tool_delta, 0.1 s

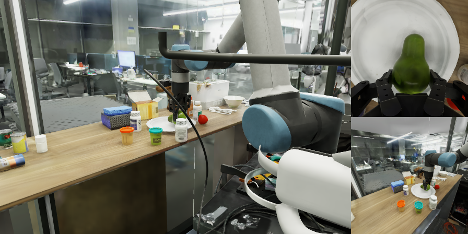R 20 294 1053, 0 100 0, 60 0 80, 56. Camera 343, 0 27 96, 100 0 0

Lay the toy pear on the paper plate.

R500501510500500500467
